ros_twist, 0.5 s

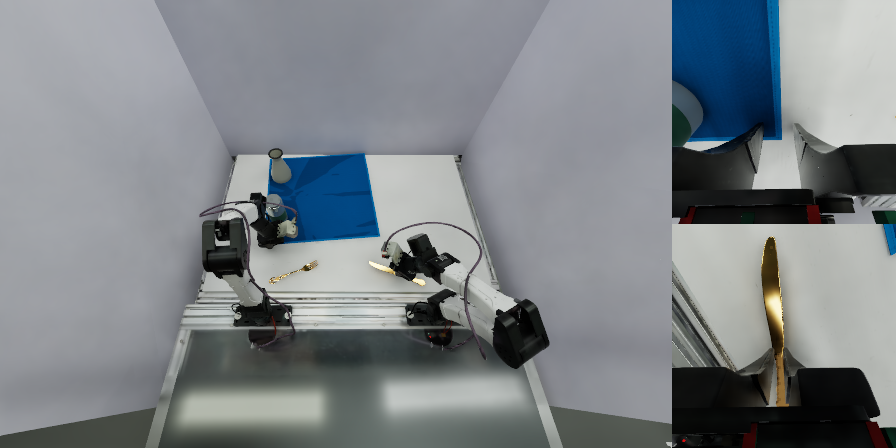R 153 -188 30, 24 49 -84, 91 -40 3, 13. L 289 311 16, 1 -28 -96, -100 -9 1, 39. Camera -181 43 972, 50 0 -86, 0 -100 0

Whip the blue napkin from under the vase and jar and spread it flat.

right_twist: {linear: {x: -0.005, y: -0.003, z: -0.011}, angular: {x: -0.01, y: 0.03, z: 0.00}}
right_gripper: {position: 0.000}
left_twist: {linear: {x: 0.000, y: 0.000, z: 0.000}, angular: {x: 0.00, y: 0.00, z: 0.00}}
left_gripper: {position: 0.040}
